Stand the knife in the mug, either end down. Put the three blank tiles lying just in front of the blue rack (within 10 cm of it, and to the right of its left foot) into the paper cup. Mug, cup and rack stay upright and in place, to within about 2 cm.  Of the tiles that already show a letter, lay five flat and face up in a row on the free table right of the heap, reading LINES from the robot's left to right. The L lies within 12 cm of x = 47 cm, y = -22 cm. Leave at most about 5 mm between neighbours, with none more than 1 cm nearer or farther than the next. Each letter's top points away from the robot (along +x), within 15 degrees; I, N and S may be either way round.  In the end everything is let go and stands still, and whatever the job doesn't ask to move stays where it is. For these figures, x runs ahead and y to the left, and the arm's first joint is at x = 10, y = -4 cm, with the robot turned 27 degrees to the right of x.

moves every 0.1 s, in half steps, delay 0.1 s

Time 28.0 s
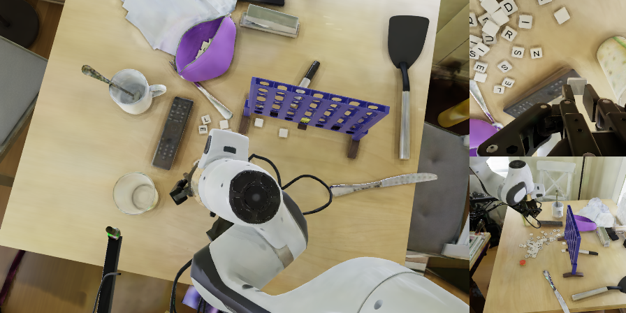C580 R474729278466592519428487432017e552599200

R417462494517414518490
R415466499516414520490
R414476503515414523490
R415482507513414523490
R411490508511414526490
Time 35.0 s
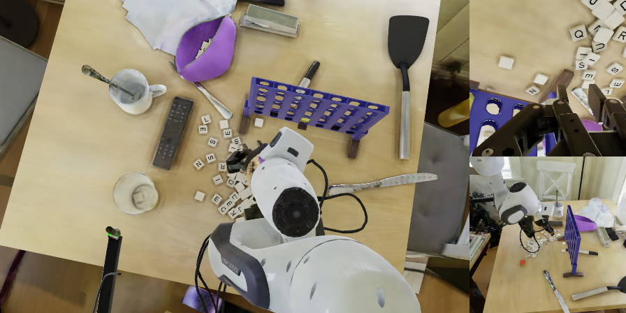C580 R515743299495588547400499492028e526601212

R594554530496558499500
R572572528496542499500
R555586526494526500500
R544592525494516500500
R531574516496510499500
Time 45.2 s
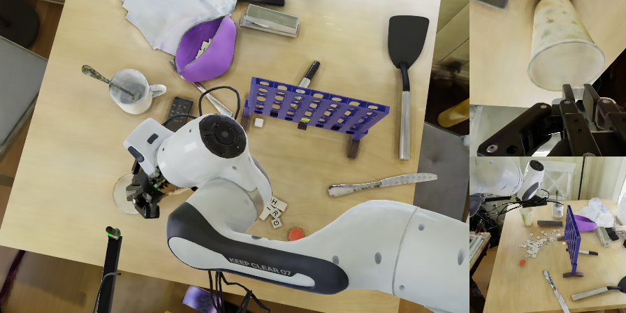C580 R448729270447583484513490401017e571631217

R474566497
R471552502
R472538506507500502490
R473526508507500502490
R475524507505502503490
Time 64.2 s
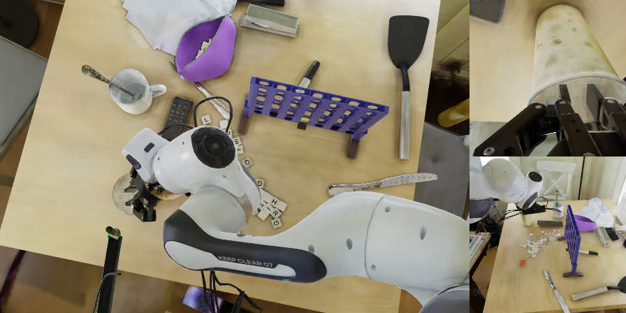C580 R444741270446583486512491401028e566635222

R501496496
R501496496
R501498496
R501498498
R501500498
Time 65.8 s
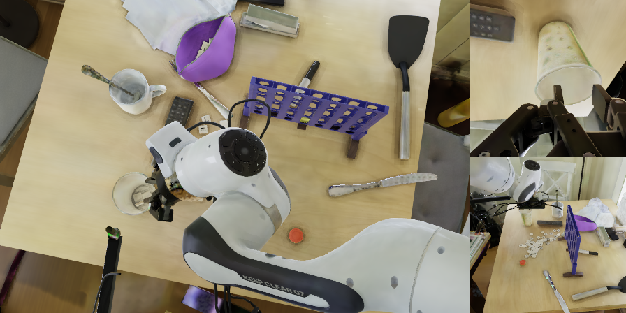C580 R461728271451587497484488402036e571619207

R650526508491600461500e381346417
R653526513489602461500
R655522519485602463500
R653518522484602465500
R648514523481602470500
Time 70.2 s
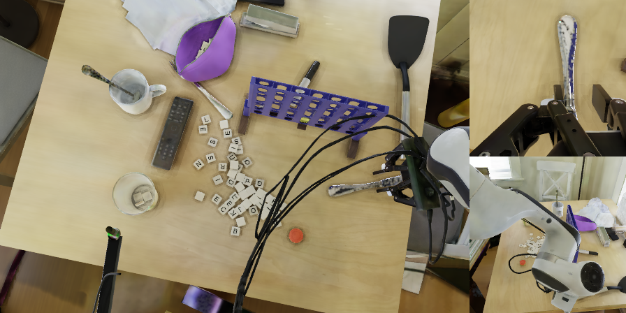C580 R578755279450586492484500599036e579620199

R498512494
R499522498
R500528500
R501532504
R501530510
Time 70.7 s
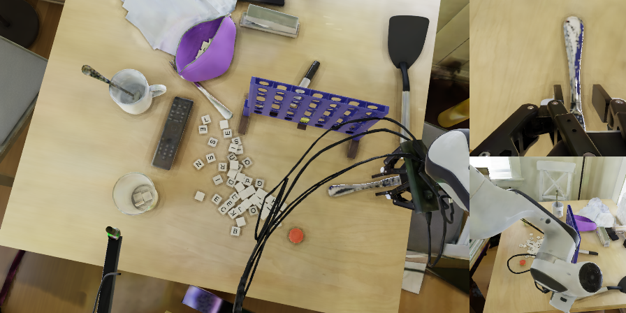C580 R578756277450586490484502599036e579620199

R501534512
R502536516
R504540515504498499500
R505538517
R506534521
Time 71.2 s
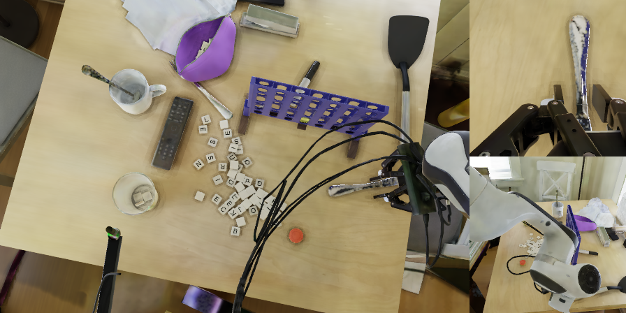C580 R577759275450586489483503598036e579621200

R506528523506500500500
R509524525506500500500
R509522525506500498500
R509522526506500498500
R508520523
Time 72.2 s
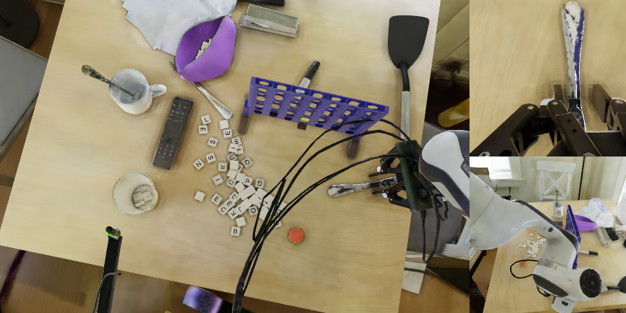C580 R578763278450586491483501599036e581625202

hold
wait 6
R498498499500500500464
R498498499500500500464
R499498496500500500467
R500498494500500500477
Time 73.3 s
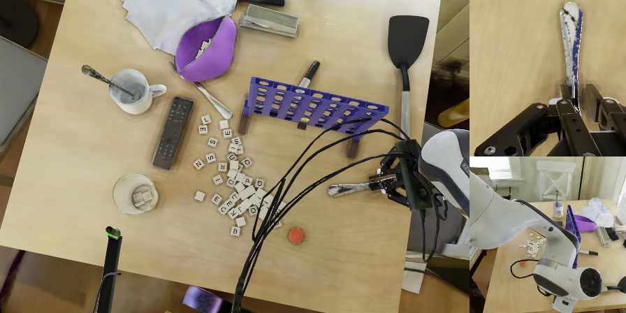C580 R578763279450586491483500598015e581625202

R500498494500500500485
R500498494500500500485
R500498494500500500485
R500498494
R500498494
R500498494
R500498494
R500498494
hold
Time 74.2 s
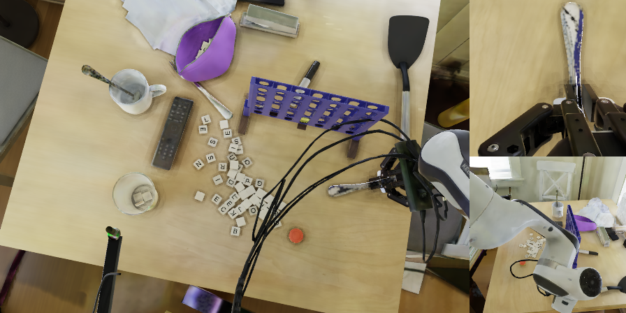C580 R578763278450586491483500598015e581625201

hold
hold
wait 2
R501468502
R501438502
R484412502502494493490
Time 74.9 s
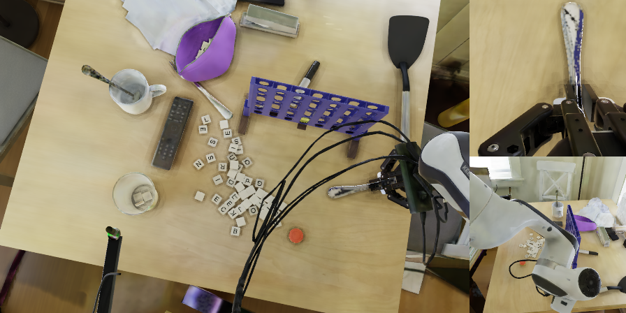C580 R579762278451587491483500598015e579622200

R465394500504488486490
R431398492507476473490
R406412485510468462490
R395426480514462454490
R388436477517462450490
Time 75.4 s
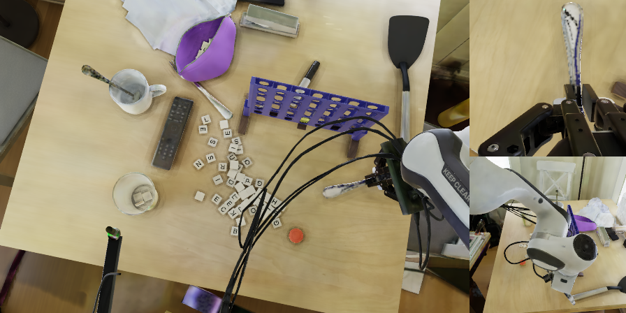C580 R566747278468594491465497594015e566607196

R390436477521462448490
R396436477525464449490
R400434482528462451490
R401432488531462454490
R401430501532460458490
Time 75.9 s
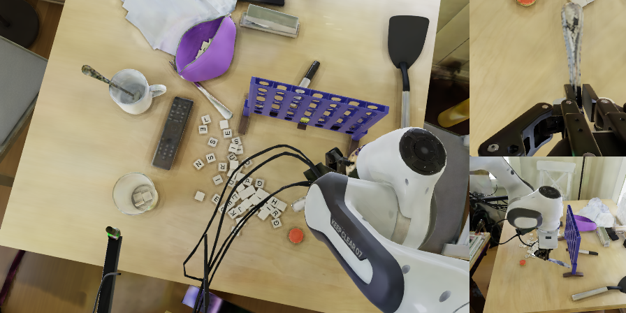C580 R547740275493600501442495581015e547594192

R399430511533460462490
R398432522535460468490
R397432533534460472490
R396434544533458478490
R396436552533458483490
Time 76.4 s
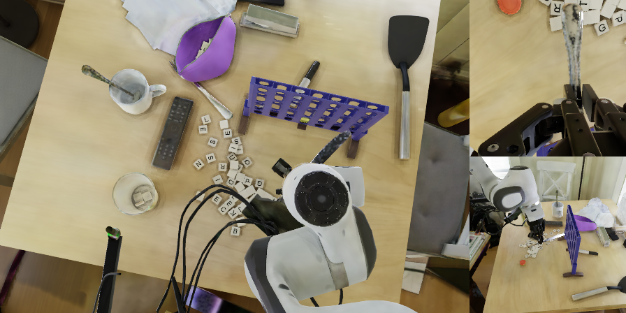C580 R528731277509597521420494559015e531587185

R395438563530456488490
R395442569528456490490
R395444577528456494490
R394442588526458497490
R391442595525458499490
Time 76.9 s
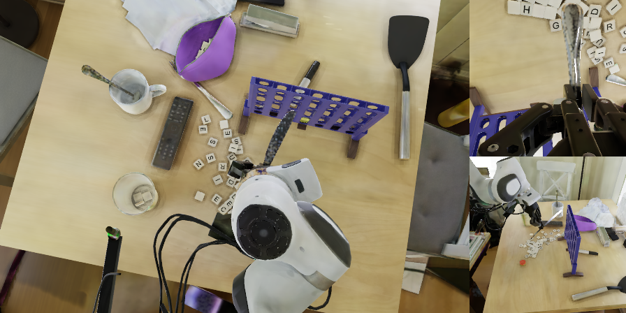C580 R509723285505592540404494528015e527586184

R389444600525456501490
R385448603524456504490
R386452605524456506490
R388456606525456508490
R389456608525456508490e521536581
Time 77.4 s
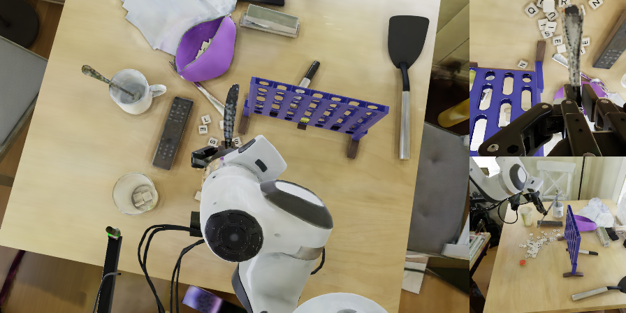C580 R490715296492585552400494496015e528588190

R388458612525456509490e518542586
R388458612525456509490
R386460613526456511490
R389462614526456511490
R390462618527456513490
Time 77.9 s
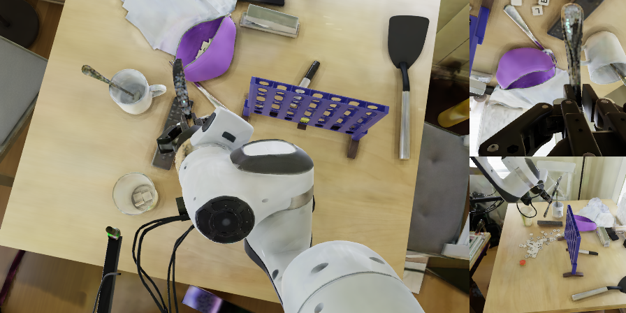C580 R474710306475578557406495467015e530594200

R388462619527456515490
R384460620526456520490
R384458620525456524490
R389458622526456526490
R391462624526454526490
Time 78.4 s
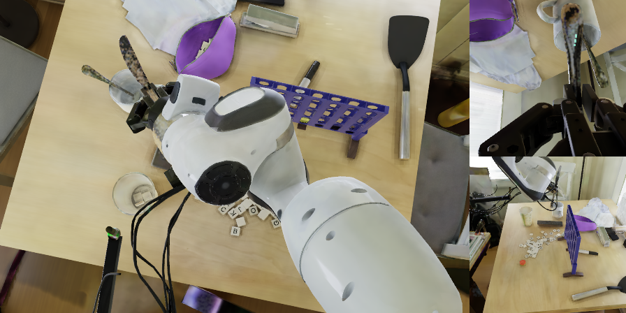C580 R456704319454568557420496440015e534605214

R401482615523458525490
R409504604522462521490
R434536583516476514490
R458556566511486511490
R479544552508494508490
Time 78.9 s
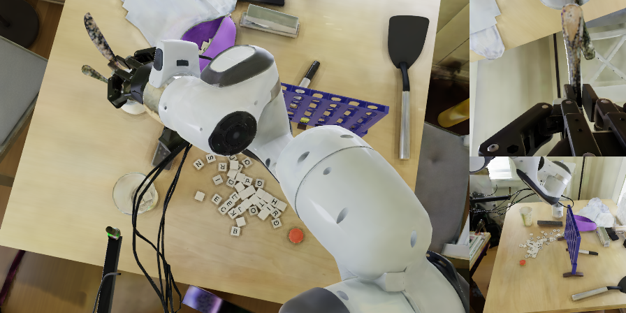C580 R442708330436558550436495424015e535622228

R490522544506498507490
R495498543506502507490
R499482542508502506490
R498478538507502504490
R500480535505502505490
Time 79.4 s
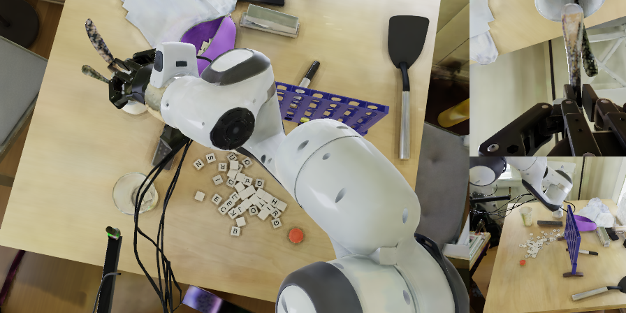C580 R441710332435557550437496423015e536628232

R500488531505504505490
R498494523
R497500513e499510504
R500506508e495504504
R503504503
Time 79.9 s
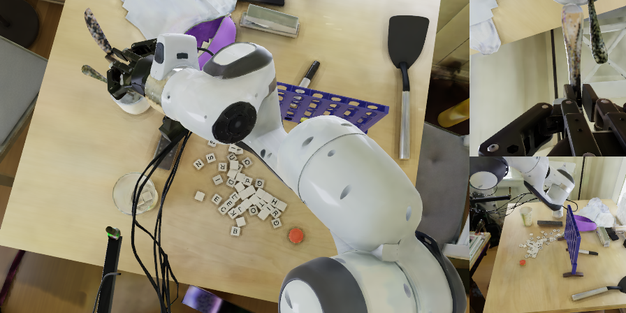C580 R440708336433553552436495423015e536630233

R505508495
R508506492496500495490
R507502494
R504494493e493488496
R498484494e501490496
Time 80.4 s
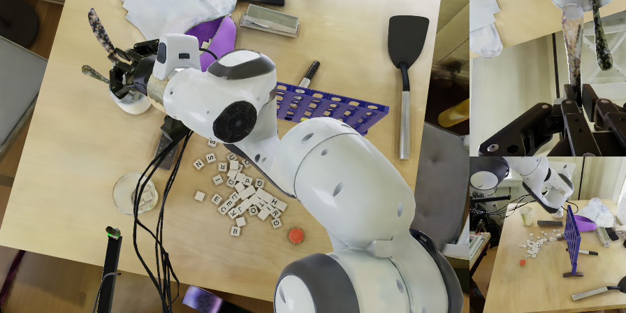C580 R441711335434555551436496423015e535630233

R500482500
R505488509
R504498507
R501506504
R499508502
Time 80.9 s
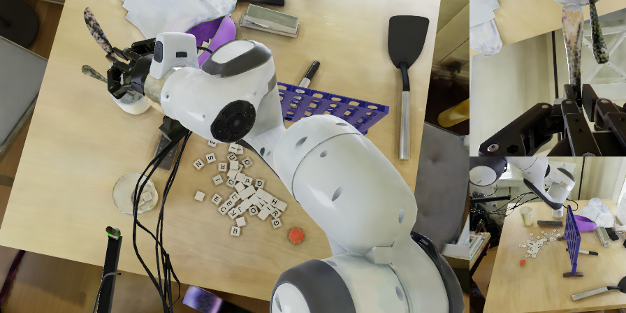C580 R441708335434555551436496423015e534628232

R499506504
R497506505
R497506505
R497506503
R499504502
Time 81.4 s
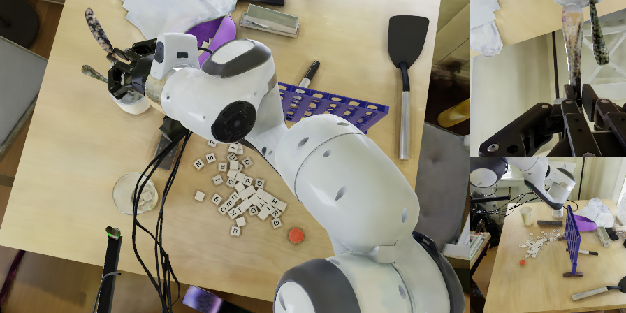C580 R441709335434555552436495423015e535629233

hold
hold
hold
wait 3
R499520498501506498490
R499542498501514496490
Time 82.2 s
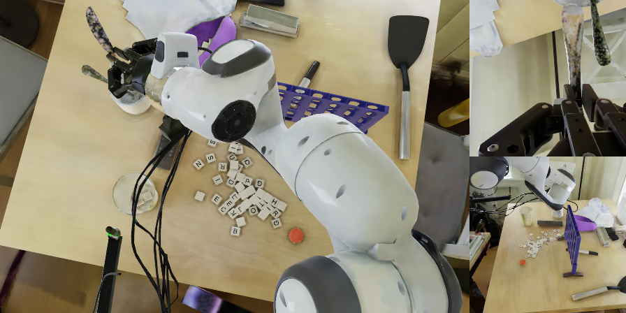C580 R441710337436555554434497425015e538632233

R498564492500520494490
R498578484496522495490
R497582482495522497490
R496582485495520497490
R494576487494518500490
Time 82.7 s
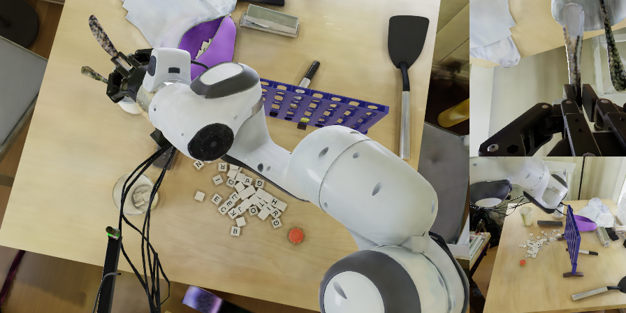C580 R441721337446557562425501433015e546640234

R493568490494516502490e523558508
R493552491494512502490e514542506
R495540491494510502490
R493530491489506499490
R491522490486504494490
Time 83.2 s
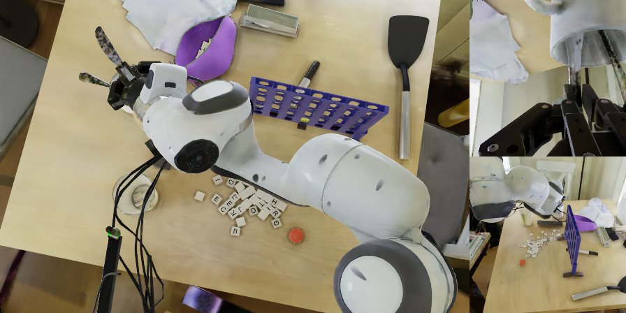C580 R441731336451559564421499439015e548648235

R489520491483504490490
R487522491481500485490
R486518496483500482490
R489512499482498480490
R494500500489498484490
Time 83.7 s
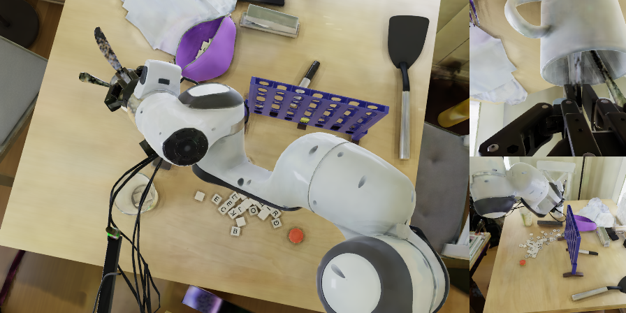C580 R438736336455568557420497440015e545646236

R499496498495498489490
R505496496498500492490
R507500496
R507502496
R504502493
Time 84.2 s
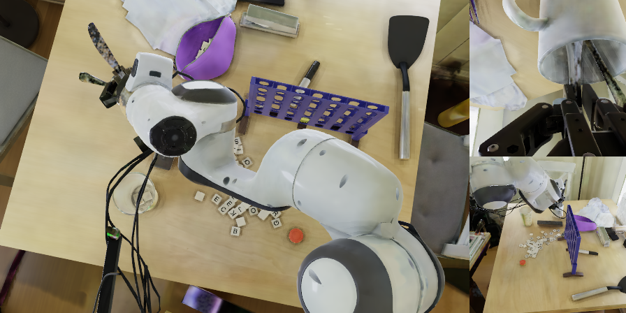C580 R438736336457571556420498441015e540642236

R500498494
R498496494
R498496494
R500500494
R500504492
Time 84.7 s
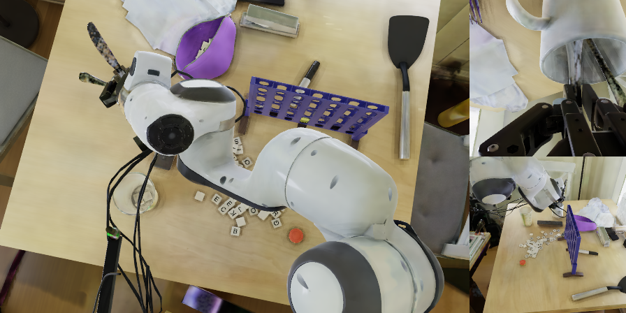C580 R438735336458572556420500440015e538640236

R500506492
R500506494
R501502496
R500500500
hold
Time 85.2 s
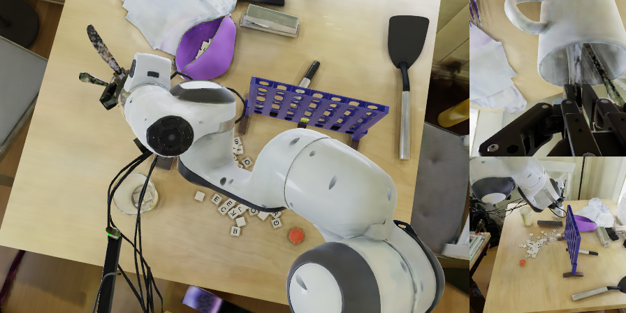C580 R438736335458572555420500440015e538639236

hold
R501500502501500502514
R500498500501500502510
R500500500501500502510
hold
hold
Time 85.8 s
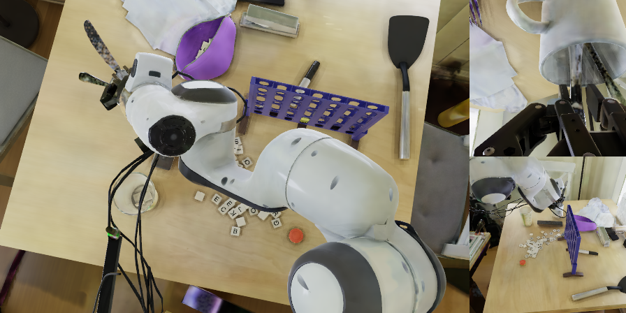C580 R439735336458572555420499440025e538639236

hold
hold
hold
hold
hold
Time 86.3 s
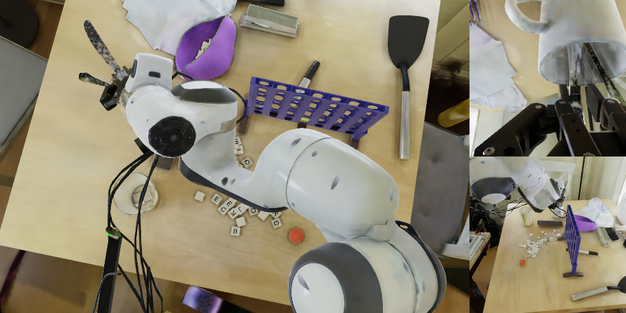C580 R438735335458572555420499440025e538640236

hold
hold
hold
hold
hold
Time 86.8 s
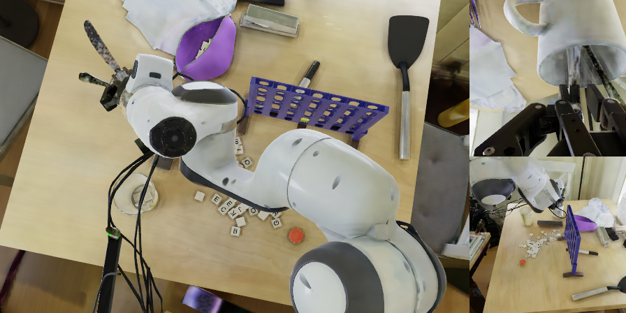C580 R438736335457572555420499440025e539639236

hold
R511480489
R524460473
R536442457
R548430443
R567438436493504491500
R580450430487506485500
